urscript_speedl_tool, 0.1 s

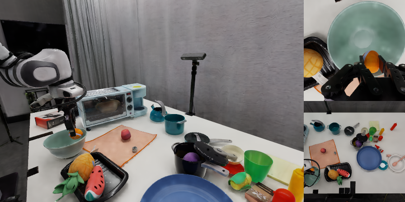R -365 306 594, 0 100 2, -38 -2 93, 35. Camera 408, -1 29 96, 100 5 0

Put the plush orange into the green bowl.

speedl(in_tool([-0.010, -0.005, 0.084, 0.00, 0.00, 0.00]), a=5)
rq_move(254)
